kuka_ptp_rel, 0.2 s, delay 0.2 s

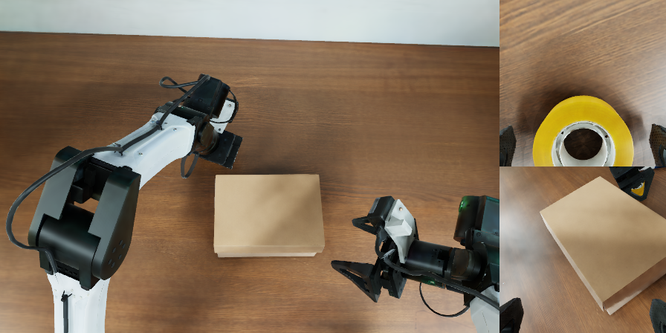R joints -17 61 42 -60 -58 -63, 209 -159 181, 33 79 -53, 84 -49 -21, 84. L joints -21 125 87 -31 0 0, 454 78 14, 32 -12 -94, -35 -94 0, 84. Camera 58 6 811, 40 -1 -91, 3 -100 2

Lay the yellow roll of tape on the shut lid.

R: PTP_REL {A1 -0.02, A2 0.05, A3 0.00, A4 0.00, A5 0.01, A6 0.00}
R: GRIP(83.3)
L: PTP_REL {A1 0.07, A2 -0.14, A3 -0.11, A4 -0.01, A5 0.02, A6 0.06}
L: GRIP(85.3)
